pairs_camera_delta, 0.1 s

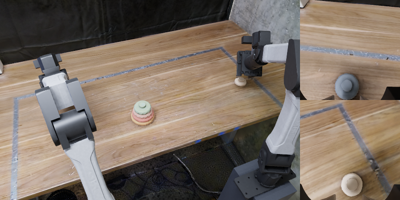R 404 -101 1046, 4 3 100, 100 5 -5, 48. L -353 -15 959, -35 -1 94, 88 -34 32, 47. Camera 746, 0 -69 -72

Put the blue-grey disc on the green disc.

R: position x=+0 y=+0 z=+0 rotation rx=+0.0 ry=-0.1 rz=+0.0 grip=-1 | L: position x=+0 y=+0 z=+0 rotation rx=+0.0 ry=+0.1 rz=+0.0 grip=+1
